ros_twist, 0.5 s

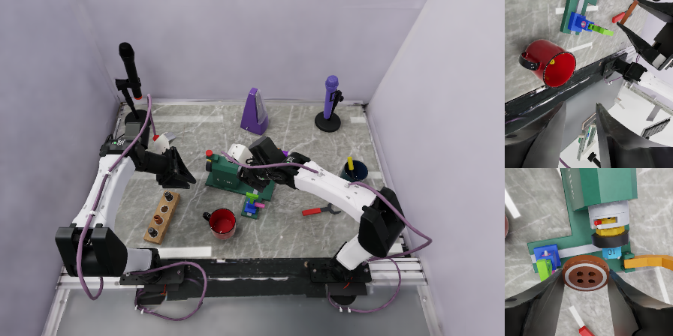R 277 -21 162, 37 48 -80, 90 -40 18, 47. L 228 180 230, 16 -70 -69, 14 -68 72, 34. Camera -165 17 978, 51 -4 -86, -2 -100 3

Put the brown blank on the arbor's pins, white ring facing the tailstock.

right_twist: {linear: {x: -0.019, y: 0.089, z: 0.055}, angular: {x: 0.01, y: -0.27, z: 0.60}}
right_gripper: {position: 0.001}
left_twist: {linear: {x: 0.021, y: -0.050, z: 0.045}, angular: {x: -0.03, y: -0.37, z: -0.22}}
left_gripper: {position: 0.034}
